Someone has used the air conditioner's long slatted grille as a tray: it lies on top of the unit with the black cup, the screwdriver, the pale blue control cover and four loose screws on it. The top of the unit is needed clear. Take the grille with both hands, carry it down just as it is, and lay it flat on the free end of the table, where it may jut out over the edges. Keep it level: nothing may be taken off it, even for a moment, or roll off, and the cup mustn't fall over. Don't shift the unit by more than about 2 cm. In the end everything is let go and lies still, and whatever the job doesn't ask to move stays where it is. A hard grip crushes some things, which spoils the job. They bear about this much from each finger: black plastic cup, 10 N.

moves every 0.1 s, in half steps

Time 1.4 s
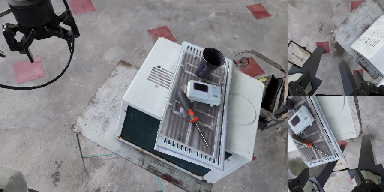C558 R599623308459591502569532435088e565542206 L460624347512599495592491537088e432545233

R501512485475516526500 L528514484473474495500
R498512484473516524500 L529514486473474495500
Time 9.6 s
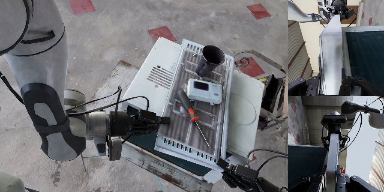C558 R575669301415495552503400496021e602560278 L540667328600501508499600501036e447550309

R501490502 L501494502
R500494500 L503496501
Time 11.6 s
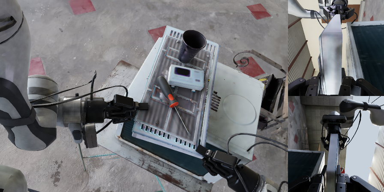C558 R557661308415494552503400494021e590549269 L522659335600500508500600501036e438544300

R450496520 L448498516
R444496522 L441496519
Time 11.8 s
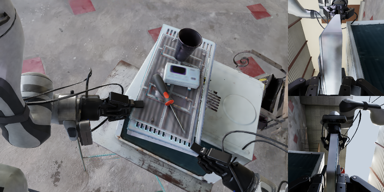C558 R552661310415494552503400494021e588548268 L517659337600500508500600501036e436544300

R440496523498498501490 L436498518500498500490
R445498524 L443500518
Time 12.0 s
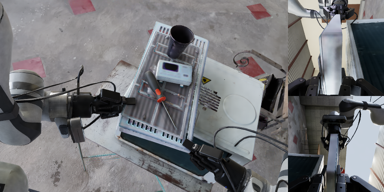C558 R547661312415494552504400495021e585547268 L511659339600500509500600501036e434544300

R441500525500498500490 L437500520
R435500525 L433500519500498500490
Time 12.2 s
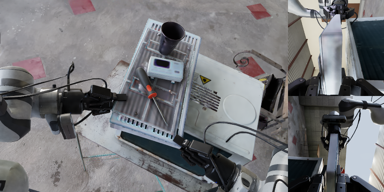C558 R541660314415494551504400495021e583547268 L506658341600500510500600501036e432544300

R437500524 L435502519
R435500525499498498490 L431502520
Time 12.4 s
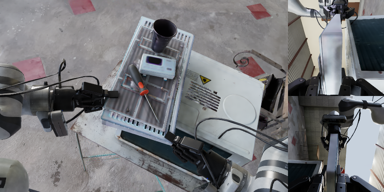C558 R534660316414494551504400494021e580546269 L498658343599500511500600501036e429544301

R433500526 L429502521
R433502528 L431504520
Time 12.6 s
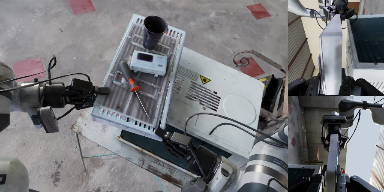C558 R527660319414494550504400494021e576546269 L491658346599500511500600501036e426545302

R431502526 L429502521
R457502517 L455502511
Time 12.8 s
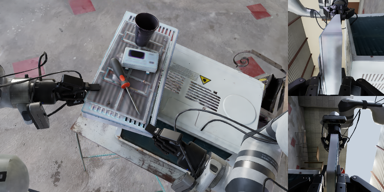C558 R520661321414494550504400494021e573546270 L485658348599500511500600501036e423545303

R459500516 L457502511
R452500519 L450502515
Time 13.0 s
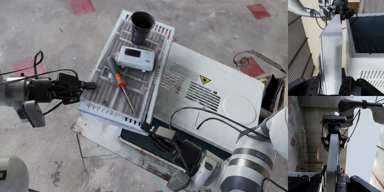C558 R517660323414494550504400494021e571546270 L481658349599500510500600501036e422546303

R427500528 L425502522
R449502518497502499490 L447502512
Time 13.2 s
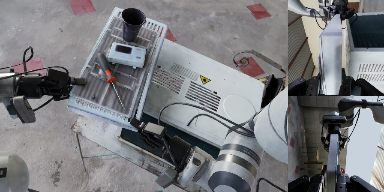C558 R509660325414494550504400494021e568546270 L474658352599500511500600501036e419547304

R457504515 L456504513499502498490
R453504517498506501490 L453504517502504499490
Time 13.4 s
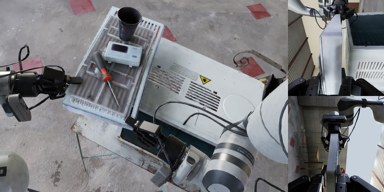C558 R506661326414494551504400495021e565546270 L471659353600500510500600501036e418548306

R426506524 L428506523501504497490
R448506516 L447504512
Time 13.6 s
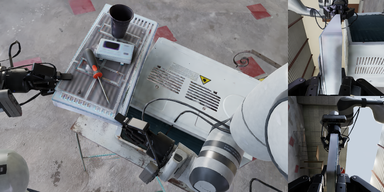C558 R498661328415494552504400495021e562546271 L463659355600500509500600501036e415550308

R458510515499502498490 L458508513500504500490
R453512517499506498490 L457512517
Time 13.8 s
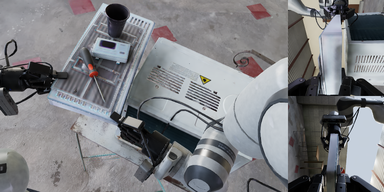C558 R495662329416494553504400495021e560547272 L460660357600500507500600501036e413551310

R431516520499506498490 L434516523500506500490
R426526520499504498490 L428526519499506498490
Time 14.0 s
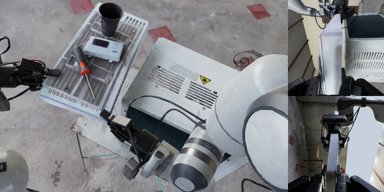C558 R488663331416494555504400495021e556549274 L453661360600500506500600501036e411554313

R435530521499506498490 L439530519500508500490
R446528517500506500490 L450528520500506500490
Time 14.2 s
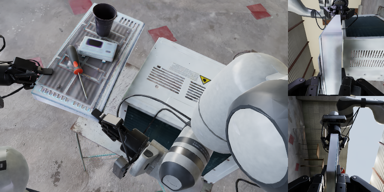C558 R482666333418494556504400495021e553551277 L448664362600500503500600501036e408558317

R446534515500506500490 L448532516500506500490
R446540515499506498490 L448540514502506499490
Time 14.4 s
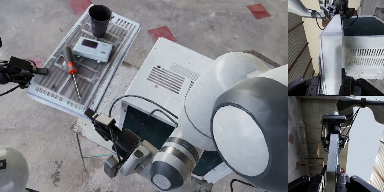C558 R476669334419494558504400495021e550554281 L443667364600500502500600501036e405562320

R456536513 L458534513
R462544511499504498490e496542548 L463544511499504498490
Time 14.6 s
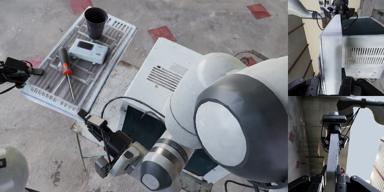C558 R472673335420494559503400494021e547559285 L439671366600500500500600501036e403567324

R466552512500504500490e502554559 L467550507500504500490
R475544509 L474542505
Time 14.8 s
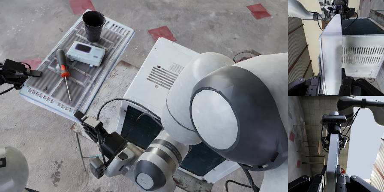C558 R469678336421494560504400494021e547563290 L436677367600500499500600501036e401571326

R484550508 L482548502
R489552506 L487552498
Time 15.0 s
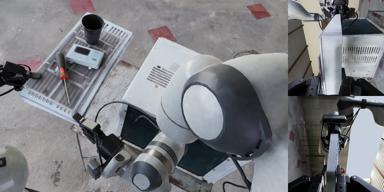C558 R468681336421493561504400494021e547567293 L436679367600500498500600501036e400574328

R491544505e514546540 L489544498
R495554504e524560549 L492554496
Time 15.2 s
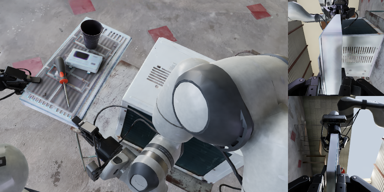C558 R466688336421494561504400494021e546575299 L434686367600500498500600501036e398580331

R501556504 L499554496
R501550504 L497550497
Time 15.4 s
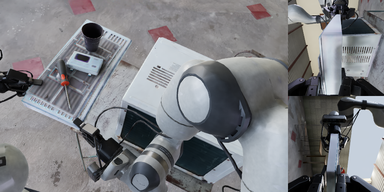C558 R467693337421494561504400494021e548580303 L435691367600500498500600500036e397583332

R498558501 L496558495
R499558503499500498490e511560530 L497556497500502500490
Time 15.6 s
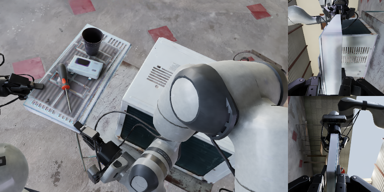C558 R467698336421494561504400494021e548586306 L435696367600500498500600500036e396588334

R501552504e519556529 L497552499
R505560502500502500490 L504560499
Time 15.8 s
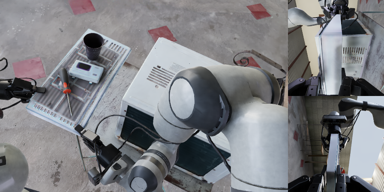C558 R467704336421494561504400495021e549592309 L436702368600500497500600500036e395593336

R508560504 L504558501500502500490
R503554503500502500490 L502552499
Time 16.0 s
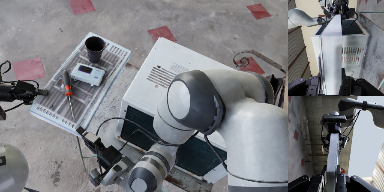C558 R468708337422494562504400495021e550596310 L436706368600500497500600500036e395596337

R507558502499502498490e508560516 L506558498500504500490
R510560503499504498490e514560514 L509558501
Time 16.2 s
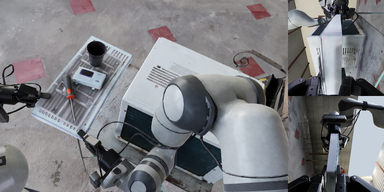C558 R469715337423494563504400495021e549604312 L437713368600500496500600500036e395603339

R510552505 L510550503
R511558502498504501490 L511556502500504500490
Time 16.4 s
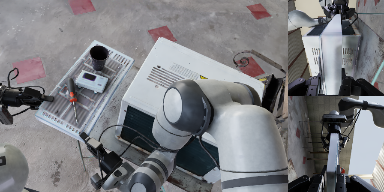C558 R470721337424494564504400495021e550610313 L439719369600500495500600500036e395608340

R512558504 L514556504500506500490
R510546505498502501490 L510546503
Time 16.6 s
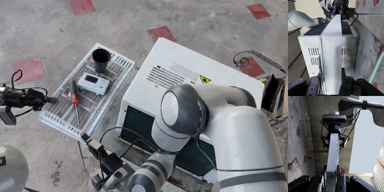C558 R471726337425494565504400495021e550615313 L441724370600500493500600500036e395613340

R513552500498504501490 L513550500500506500490
R511550500498504501490 L513550502500506500490
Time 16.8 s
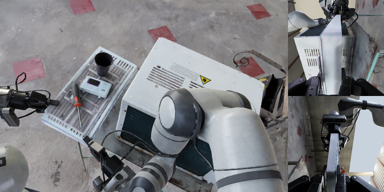C558 R472730337426494566504400495021e550620313 L443729370600501491499600499036e396618341

R517560505498506501490 L520558508500506500490
R518558502e512556498 L521556505500506500490
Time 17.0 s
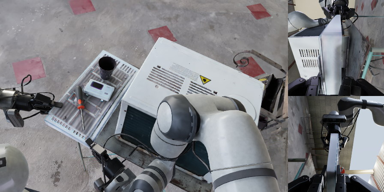C558 R474735337427494568504400495021e550624313 L445734371599501489499600499036e397622341

R510534503500502500490e510532499 L510532503
R506524504500502500490 L504522505500502500490
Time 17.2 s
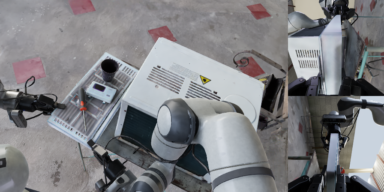C558 R475740338428493569504400495021e551629313 L447738371599501488499600500036e398627341

R507522502 L505522502
R508526499497502499490 L509526501498504501490
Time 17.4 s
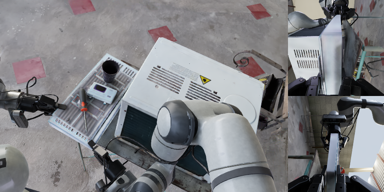C558 R476741338428494569504400495021e551630313 L448739372599501487499600499036e398628341

R506518500 L504518501
R503514501497502499490 L501512502
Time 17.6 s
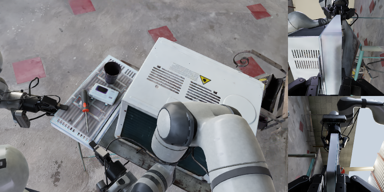C558 R477743338429494570504400496021e552632312 L449741372599501486499600499036e399631341

R503514501 L499512498
R504518501 L502518499
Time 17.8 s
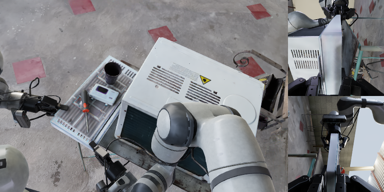C558 R477744338429494570504400496021e552633312 L449742372599501485499600499036e399631341

R505518502 L503516501500502500490
R503516503500502500490 L503514501
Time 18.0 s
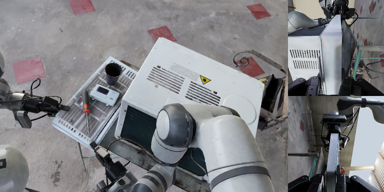C558 R478745338430494571504400496021e552634312 L450744372599501485499600498036e399633341

R503514501 L500512500
R500500500 L500500500
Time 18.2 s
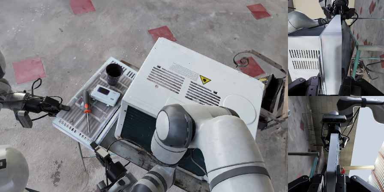C558 R478746338430494571504400496021e551634312 L451744373599501484499600498036e400634341

R500500500 L500500500
hold
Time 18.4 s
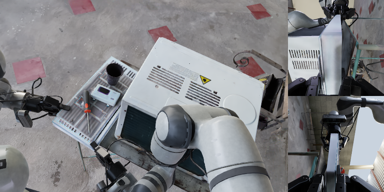C558 R478746338430494572505400496021e551635312 L451744373599501484499600499036e400634341

hold
L497502497
L497502497
hold
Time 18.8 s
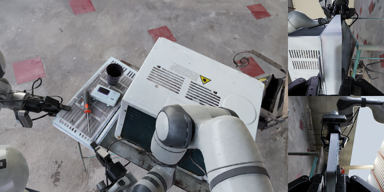C558 R478746338430494571504400496021e551635312 L451744373599501484499600499036e400634341

hold
hold
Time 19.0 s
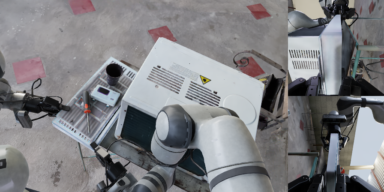C558 R478746338430494571504400496021e552634312 L451744372599501485499600498036e400634341

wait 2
R499500498 L499502498
R499500496 L499502496
R498500494498500501490 L496504495498500501490
R495500493496500501490 L495506493496500501490
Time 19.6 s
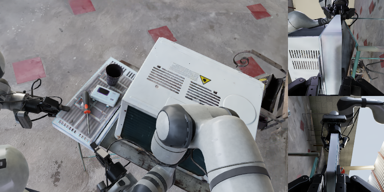C558 R478746337430495571504400497021e552634312 L450744372599501485499600498036e399634341

R496500495 L498504494
hold
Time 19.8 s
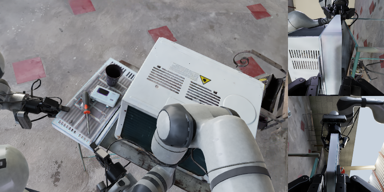C558 R478746337430495571504400497021e552634312 L450744372599501485499600497036e399634341

hold
hold
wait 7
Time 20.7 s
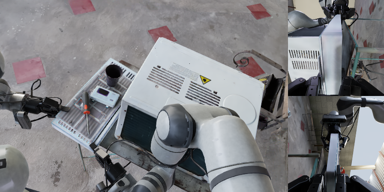C558 R477746337430495571505400498021e552634312 L450744372599501485499600497036e399634341

hold
R500500500500500500532 L500502500500500500526
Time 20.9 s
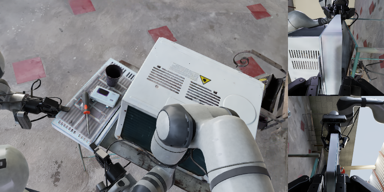C558 R477746337430495571505400498021e552634312 L450744372599501485499600497036e399634341

R500500500500500500532 L500502500500500500526
R500500500500500500532 L500502500500500500526
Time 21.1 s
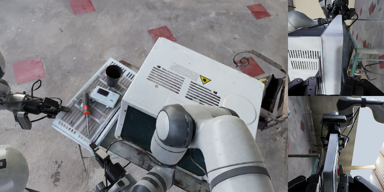C558 R477746337430495571505400498035e552634312 L450745371599501484498600496047e400634341

R503500501500500500523 L499498503502500499519
R503500501500500500513 L497496503502500499510
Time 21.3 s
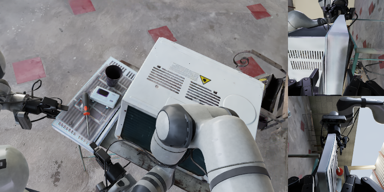C558 R477746337430495571505400498052e551634312 L450745371599501484498600497061e400634341

L497496503
hold
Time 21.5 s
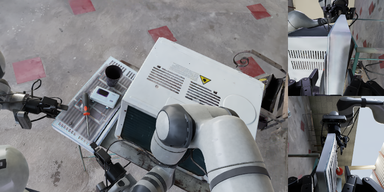C558 R477746337430495571505400498053e551634312 L450745372599501484498600497061e400634341

hold
hold
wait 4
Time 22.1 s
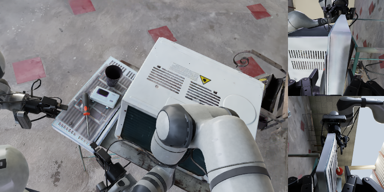C558 R477746337430495571505400498053e552634312 L450744372599501484498600497061e399634341

R494498489500500500527 L488500502500500500522
R491498480500500500527 L473500503500500500522
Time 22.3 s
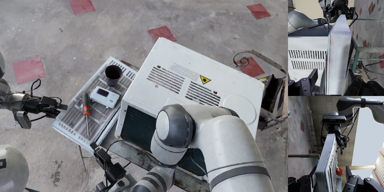C558 R477746336430495571505400498057e552634312 L450745372599501484498600497063e399634341

R484494465500500500532 L453496506500500500524
R483494464500502500522 L450492507500500500515
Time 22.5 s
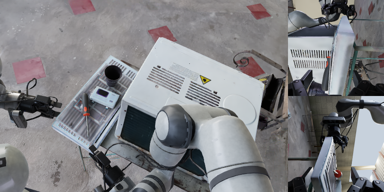C558 R476745333430495571505400498076e551634312 L445744372599501484498600497081e398635340

R484492467500502500513 L458492506498500501507
R490496478 L474494505
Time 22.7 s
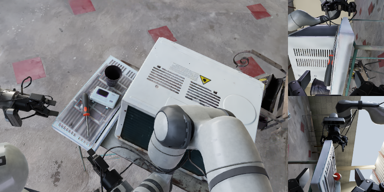C558 R474744329430495571505400498088e550635312 L440743373599501485498600497088e395635339

R492496484 L482496502
R493496486 L482494504
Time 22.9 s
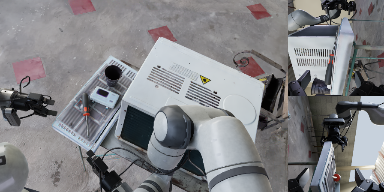C558 R473743328430495571505400498088e550635312 L438743373599502484498600497088e395636339

R493494486 L482494502
R493496487 L484494502
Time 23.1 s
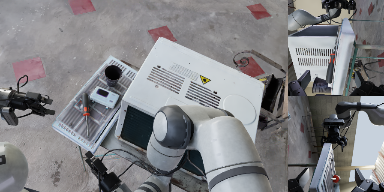C558 R473743326430495571505400498088e550635311 L436742374599501485498600497088e394636338

R494496489 L487496500
R494496489 L486494503
